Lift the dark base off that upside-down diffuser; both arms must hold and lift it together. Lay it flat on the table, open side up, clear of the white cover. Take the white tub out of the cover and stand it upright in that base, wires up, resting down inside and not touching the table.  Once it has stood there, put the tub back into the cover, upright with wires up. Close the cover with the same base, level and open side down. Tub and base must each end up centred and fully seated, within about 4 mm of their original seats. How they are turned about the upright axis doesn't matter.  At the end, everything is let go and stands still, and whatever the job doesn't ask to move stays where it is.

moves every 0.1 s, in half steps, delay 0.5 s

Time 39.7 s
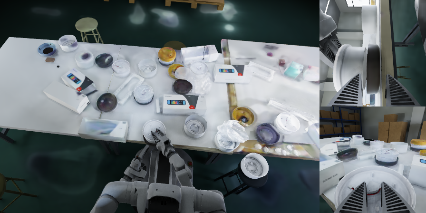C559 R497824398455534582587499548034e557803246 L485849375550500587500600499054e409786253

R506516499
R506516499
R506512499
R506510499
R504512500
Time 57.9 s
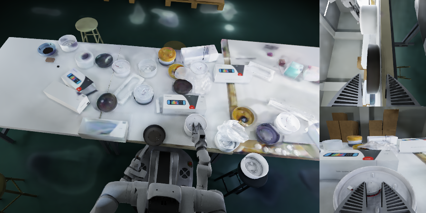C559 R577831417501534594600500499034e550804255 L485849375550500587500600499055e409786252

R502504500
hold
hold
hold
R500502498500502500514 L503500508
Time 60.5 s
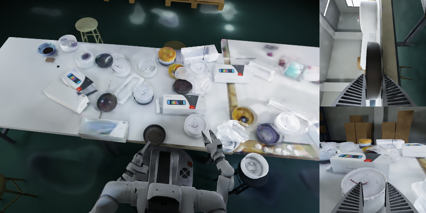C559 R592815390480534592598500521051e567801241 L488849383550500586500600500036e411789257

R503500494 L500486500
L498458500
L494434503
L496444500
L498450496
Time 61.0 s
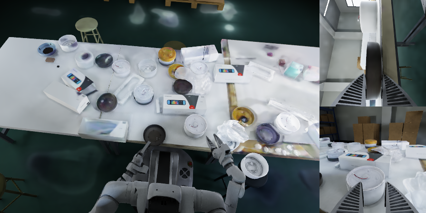C559 R596813384474534590596500527051e572800238 L488848383550500586500600500036e410789257

L496450498
L496448500
L498460498
L498468500
L496474500
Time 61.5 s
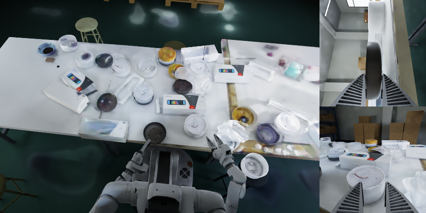C559 R596813383474534590596501528051e572799237 L488837383550500586500600499036e407785253

L494478501
L496482500
L496486502
L496488502
L496488502
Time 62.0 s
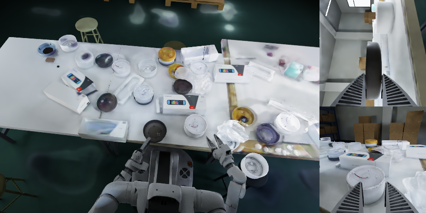C559 R596813383474534590596501528051e572799237 L488827383550500586500600499036e404781250

L496488502
L494488503
L494490503
L496494502
L496498502
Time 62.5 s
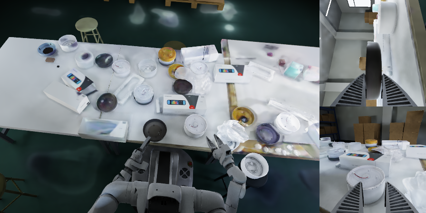C559 R596813383474534590596501528051e572799237 L488824383550500586500600499036e403779250

L496500502
L496500502
L496498502
L496498502
hold
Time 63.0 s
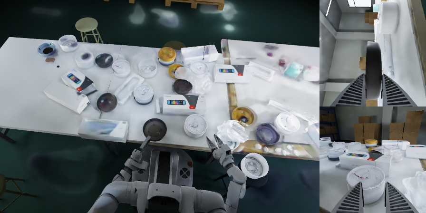C559 R596813383474534590596501528051e572799237 L488822383550500586500600500036e403778249

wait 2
L500500500490500483490
L500500500481500468490
L506502497468502445490
L504504496460502430490
L506500497455502420490
L506498497453502416490
L508496497453502414490
L510498495453502414490
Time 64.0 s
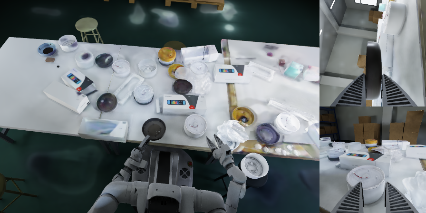C559 R596813383474534590596501528051e572799237 L487822383549501587523596486036e402778250

L508496497453502414490
L506496497453502414490
L506496497455502416490
L506498497453500416490
L506496499453500414490
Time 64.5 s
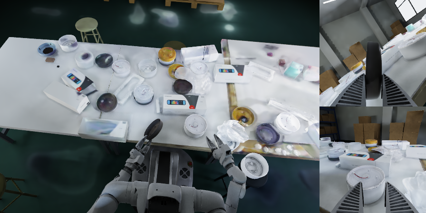C559 R596813383474534590596501528051e572799237 L487823383549501587579541455036e403779251

L510496495453502414490
L508498495453502414490
L510500495451502415490
L508498495453502418490
L508496495458504422490
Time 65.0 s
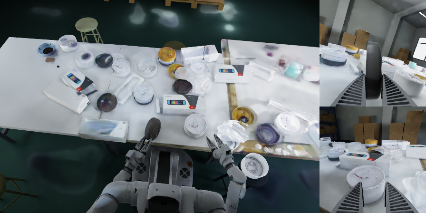C559 R596813383474534590596501528051e572799237 L487823383549500587577454456036e403780252

L508498495468502441490
L508500495475502456490e507500489
L516492500486502477490
L525488505495504494490
L544478513498506500490
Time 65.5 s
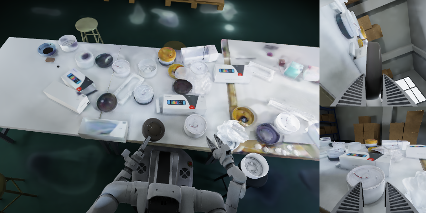C559 R596813383474534590596501528051e572799237 L488823383549500587518402489036e402778251

L562470518498508500490
L554470516500508500490
L554476518502508502490
L567482521500508502490
L565480521500508502490
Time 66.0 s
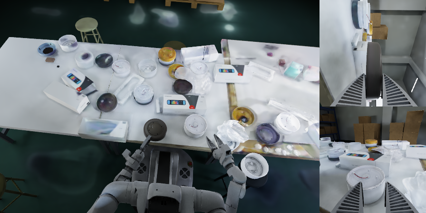C559 R596813383474534590596501528051e572799237 L493821384552501586500400502036e403779251

L563484524500508500490
L569492525500508502490
L571498527500508502490
L569498527500508502490
L571500527500510502490
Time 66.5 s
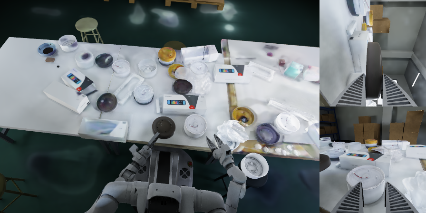C559 R596813383474534590596501528051e572799237 L508816388557503582501400503036e406785257

L569498527500510502490
L569498529500508502490e542534540
L571498527500508502490e547532541
L573498524498508500490
L571498527500510502490
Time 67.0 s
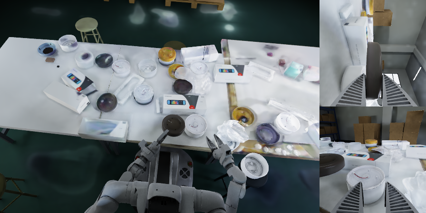C559 R596813383474534590596501528051e572799237 L525816392564505577503400504036e412793267

L573498526500510502490
L571500527500508502490
L565498523500508502490
L552498521500506502490
L544498517500506500490
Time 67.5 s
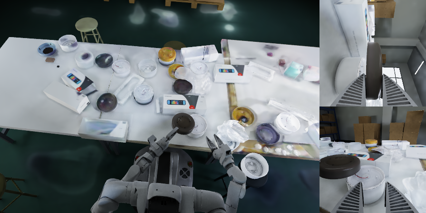C559 R596813383474534590596501528051e572799237 L542817398570507571504400505036e421799277

L537500512
L529500509498504500490
L523500508
L519500506
L518500502500502502490
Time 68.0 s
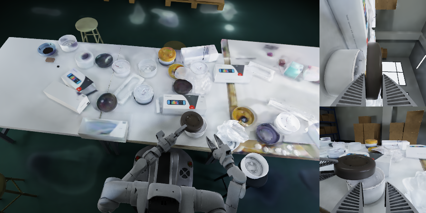C559 R596813383474534590596501528051e572799237 L556817402574508567506400506036e429803288

L516502502
L515502504
L515502504500502500490
L513502505
L512500503
